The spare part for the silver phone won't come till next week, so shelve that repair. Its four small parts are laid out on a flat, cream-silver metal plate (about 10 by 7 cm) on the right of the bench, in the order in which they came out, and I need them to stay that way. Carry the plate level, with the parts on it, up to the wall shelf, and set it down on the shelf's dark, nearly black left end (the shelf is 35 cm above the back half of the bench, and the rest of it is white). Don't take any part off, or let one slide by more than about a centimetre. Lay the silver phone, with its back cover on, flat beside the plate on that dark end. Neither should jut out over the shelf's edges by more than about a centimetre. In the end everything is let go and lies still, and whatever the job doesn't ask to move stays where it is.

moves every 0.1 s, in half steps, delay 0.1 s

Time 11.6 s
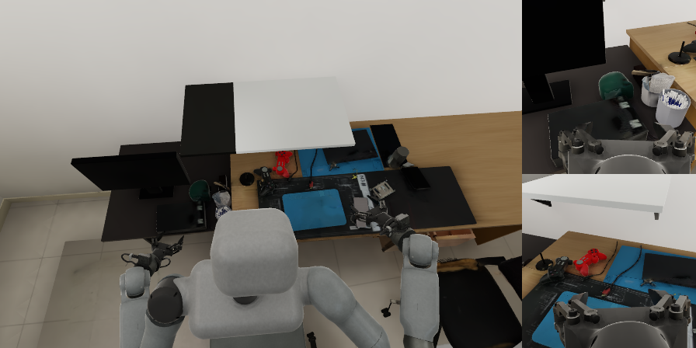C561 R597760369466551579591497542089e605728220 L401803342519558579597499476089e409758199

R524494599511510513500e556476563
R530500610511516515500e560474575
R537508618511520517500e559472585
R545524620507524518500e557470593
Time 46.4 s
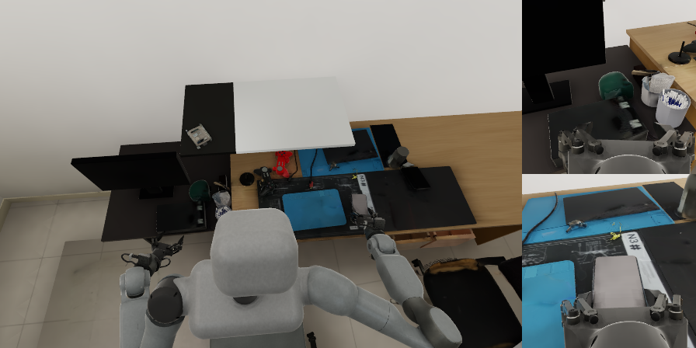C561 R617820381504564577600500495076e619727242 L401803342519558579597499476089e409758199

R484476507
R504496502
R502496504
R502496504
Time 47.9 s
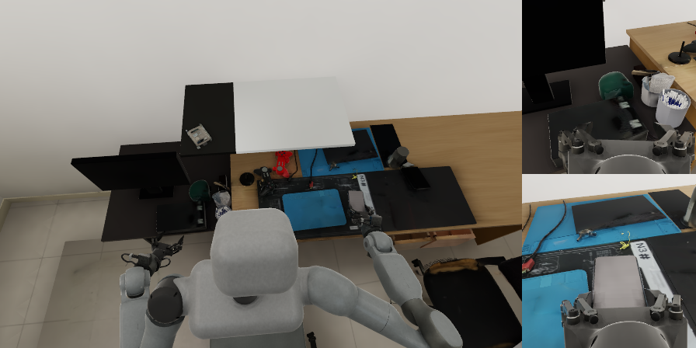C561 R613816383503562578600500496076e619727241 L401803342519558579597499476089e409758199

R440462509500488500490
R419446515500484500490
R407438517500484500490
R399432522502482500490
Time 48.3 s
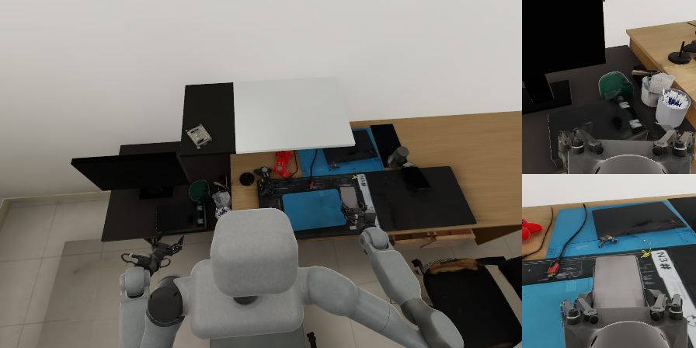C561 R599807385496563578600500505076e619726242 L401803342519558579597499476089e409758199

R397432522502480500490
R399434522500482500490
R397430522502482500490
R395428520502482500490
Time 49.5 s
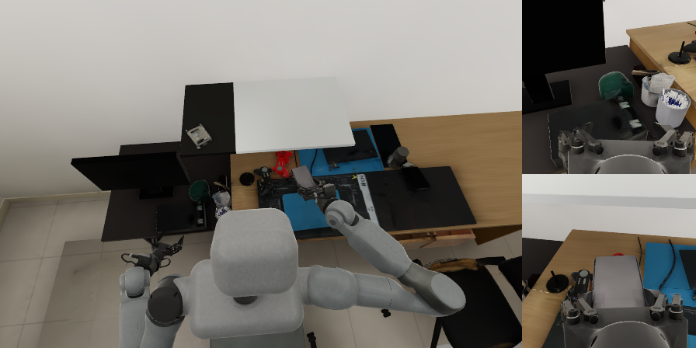C561 R540768391473564572594502533076e627719274 L401803342519558579597499476089e409758199

R392426498504488498490
R391428494502488498490
R392426496504490498490
R392426496504490498490
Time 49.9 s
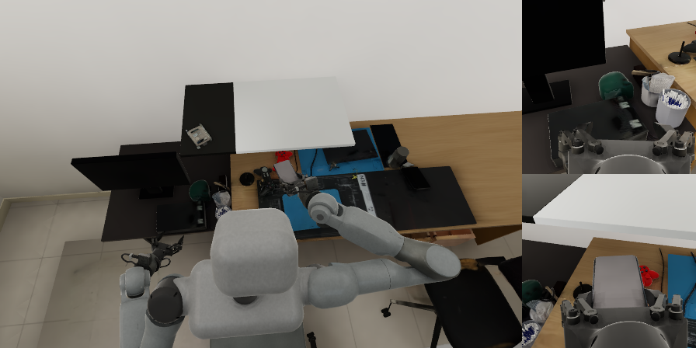C561 R520755391470563571593502537076e625710297 L401803342519558579597499476089e409758199

R389428492504490498490
R394428500504490498490
R392430504504490498490
R422448510504494498490
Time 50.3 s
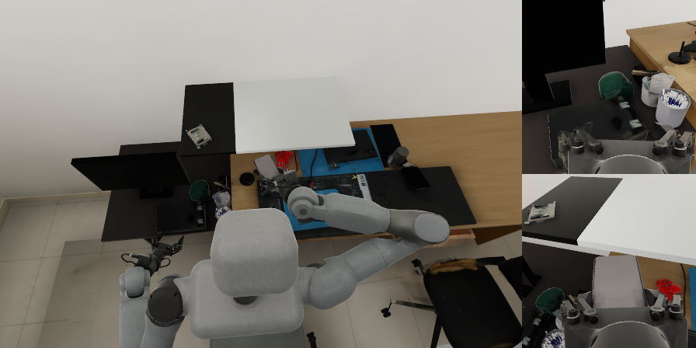C561 R500742389466563570591502542076e616696317 L401803342519558579597499476089e409758199

R453470511504494498490
R471486512
R473486512
R473486512
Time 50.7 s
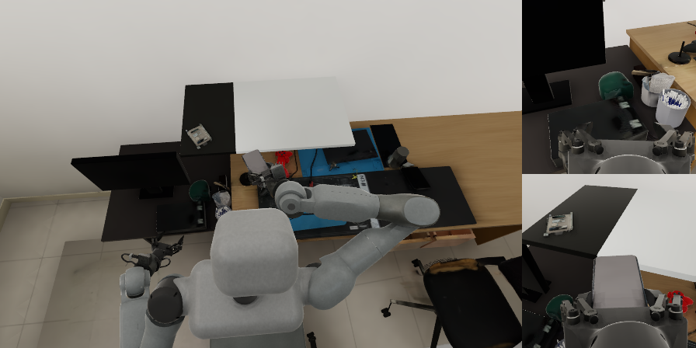C561 R492738391465563570590501544076e609689326 L401803342519558579597499476089e409758199

R475484513500498500490
R475486513
R475486511502498500490
R475490515
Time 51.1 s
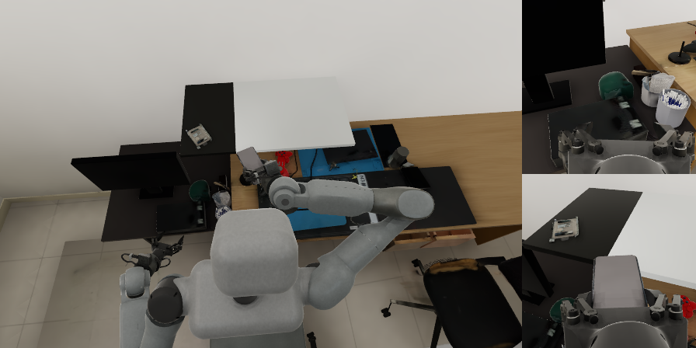C561 R487736393464563569589501545076e605686330 L401803342519558579597499476089e409758199

R477492519500498498490
R477492523e479502523
R475494521500496500490e481504523
R475496521
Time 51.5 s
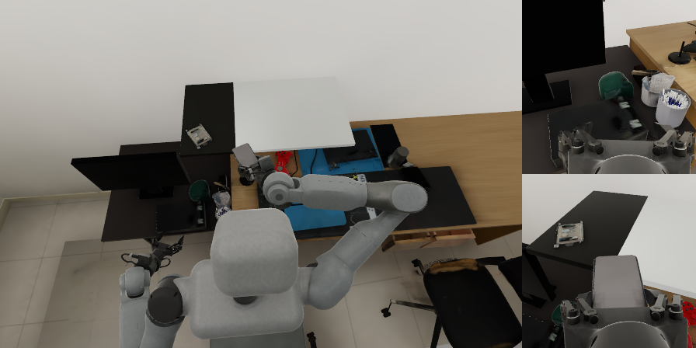C561 R482734396463563569588500547076e600685334 L401803342519558579597499476089e409758199

R477498521
R477498521
R477498521500498500490
R479500523
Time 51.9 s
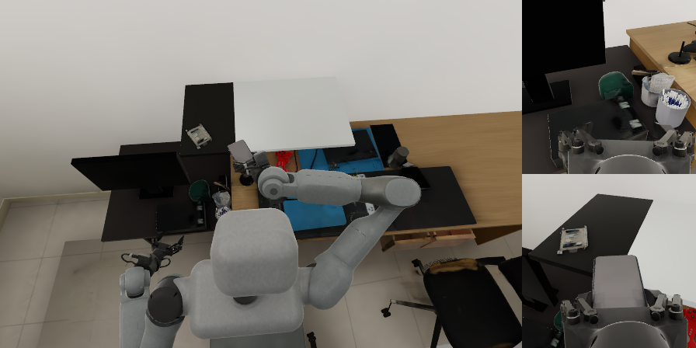C561 R478733400462562568588501548076e597684337 L401803342519558579597499476089e409758199

R483502525
R484506527500498500490
R484506527
R486506529498498498490
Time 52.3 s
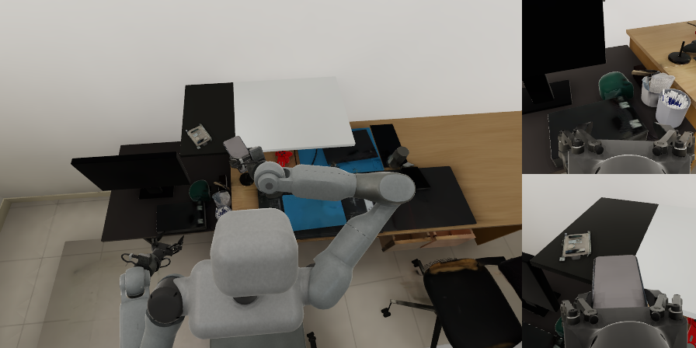C561 R474733405461562568587501549076e594684340 L401803342519558579597499476089e409758199

R484504527
R486504529
R485506525
R486506527500498500490
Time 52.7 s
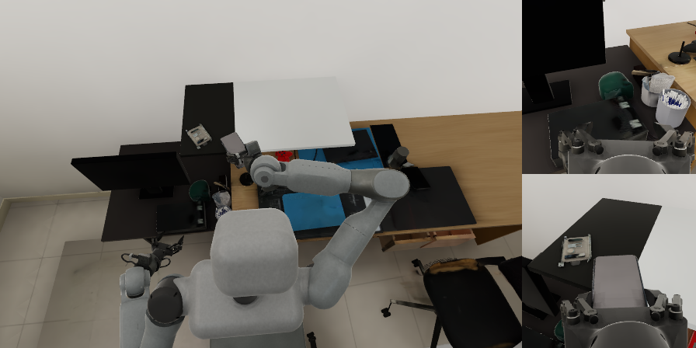C561 R471733410461563568587501550076e591684343 L401803342519558579597499476089e409758199

R486506529
R488508529e484490507
R486508529498498500490e482486505
R488504529
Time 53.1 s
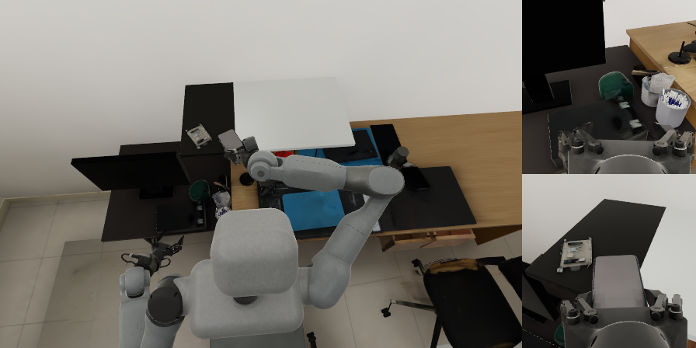C561 R467735414459563566586502552076e588683344 L401803342519558579597499476089e409758199

R490502533
R488506529500498498490
R488508527
R488508529
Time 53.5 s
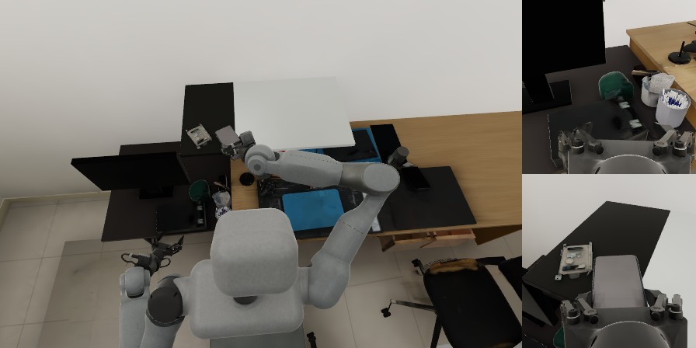C561 R465735420459563566585501552076e585682346 L401803342519558579597499476089e409758199

R486508529e480488505
R486508529500498500490e480484505
R488504531
R490502533
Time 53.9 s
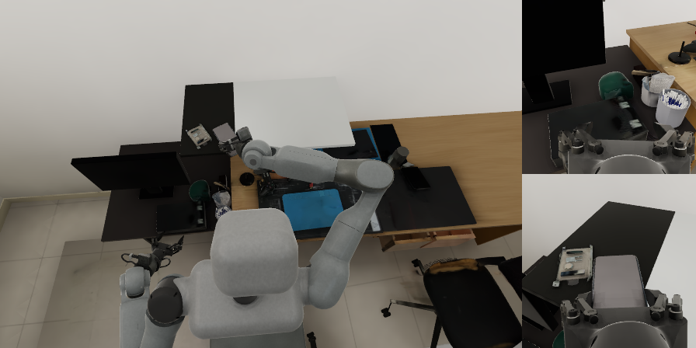C561 R462736425458563566585501553076e581681348 L401803342519558579597499476089e409758199

R488506529
R488508527500498498490
R488508527e480486505
R488506529e478484503
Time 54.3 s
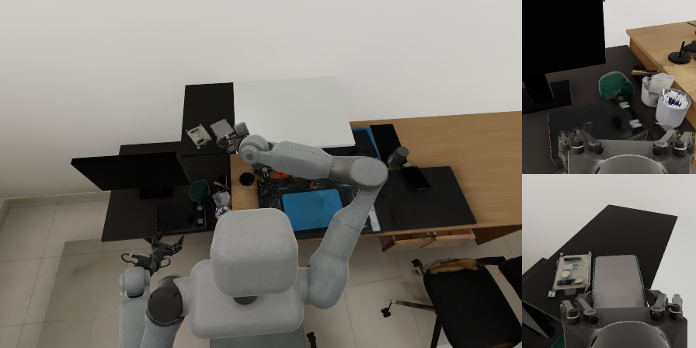C561 R459737430457563565584501554076e577681349 L401803342519558579597499476089e409758199

R488504531500498500490
R488502531
R490506531
R488508529e474486505
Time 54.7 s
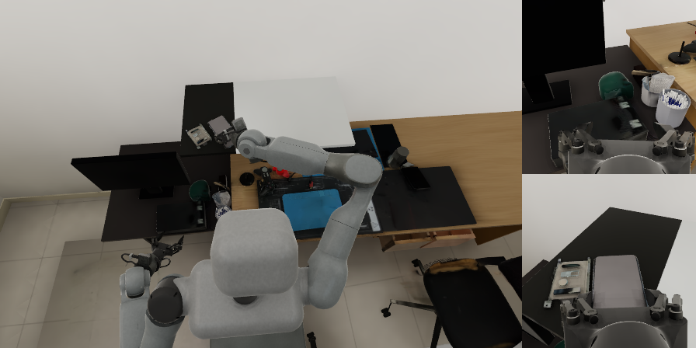C561 R456737435456562565583501555076e574679351 L401803342519558579597499476089e409758199

R486508529500498498490e474482503
R490504531
R490500531
R488504529500498500490
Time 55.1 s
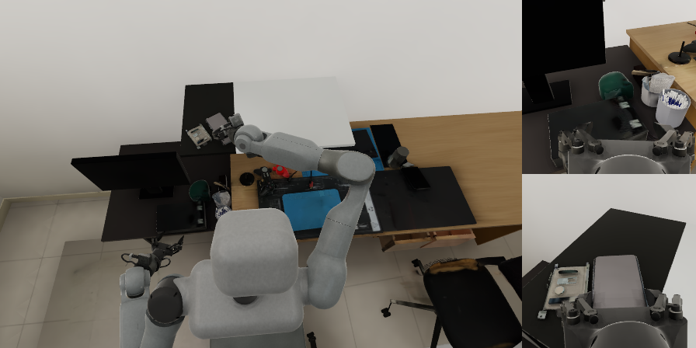C561 R453737440456563564583501556076e569678352 L401803342519558579597499476089e409758199

R488508527
R490508529e472488504
R488508529e470484502
R488504531502498498490
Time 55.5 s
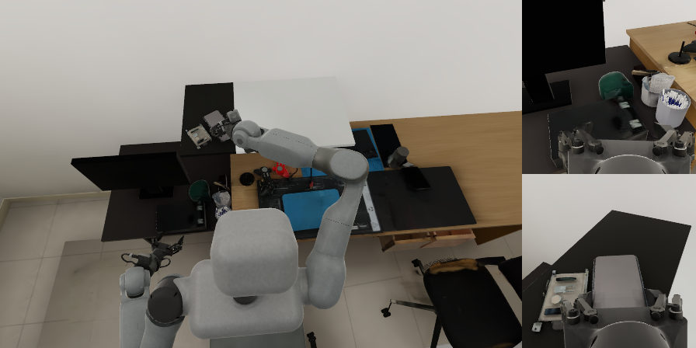C561 R450739445455563563582501557076e565678353 L401803342519558579597499476089e409758199

R488502531
R490506529
R489508525
R493506518e480490499
